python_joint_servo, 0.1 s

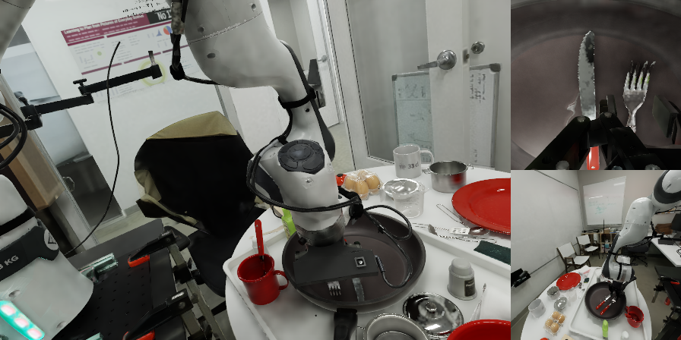R joints -20 58 15 -117 71 178 -142, 489 -55 42, 15 22 -96, -85 53 -1, 41. Camera 240 -477 510, 31 89 -35, 87 -41 -28
arm.servo_j([-0.352, 1.010, 0.263, -2.038, 1.245, 3.112, -2.471])
arm.gripper.move(0.041)

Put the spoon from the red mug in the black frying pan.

arm.servo_j([-0.333, 0.781, 0.288, -2.222, 1.263, 3.059, -2.382])
arm.gripper.move(0.042)
